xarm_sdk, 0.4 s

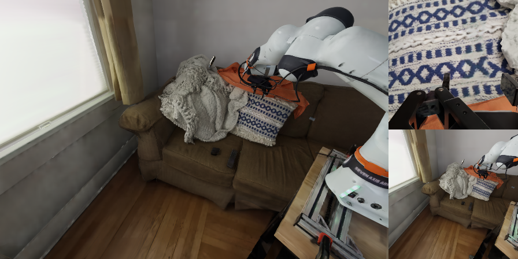R 406 602 344, 28 7 -96, -1 100 7, 66. Camera -666 166 795, 57 56 -60, 74 -67 6
arm.set_servo_cartesian([405.6, 602.4, 343.6, 175.9, 16.3, 179.3])
arm.set_gripper_position(638)

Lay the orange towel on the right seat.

arm.set_servo_cartesian([480.9, 612.1, 444.3, 162.7, 25.0, 165.8])
arm.set_gripper_position(635)
